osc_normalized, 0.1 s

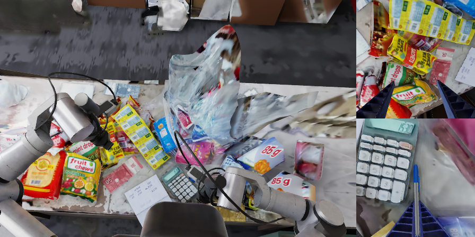R 290 -105 12, 21 29 -94, 82 -57 1, 9. L 407 266 194, 21 -5 -98, -56 -82 -8, 77. Camera 71 -12 1100, 42 1 -91, 5 -100 1

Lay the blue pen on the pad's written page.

[-0.011, -0.006, 0.068, -0.002, 0.006, 0.012, 1.00, 0.000, 0.000, 0.000, 0.000, 0.000, 0.000, -0.48]
